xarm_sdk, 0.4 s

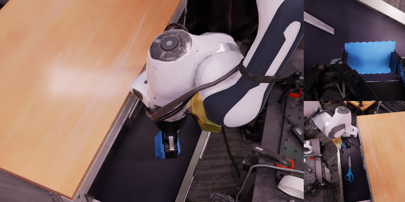R 416 188 -80, -2 1 -100, -39 92 1, 52. Camera 313 591 713, 19 -53 -83, -94 -34 0
arm.set_servo_cartesian([416.4, 188.0, -80.4, 179.2, -0.9, -156.7])
arm.set_gripper_position(528)

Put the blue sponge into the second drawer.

arm.set_servo_cartesian([424.9, 203.0, -143.7, 179.9, -0.1, -157.4])
arm.set_gripper_position(113)
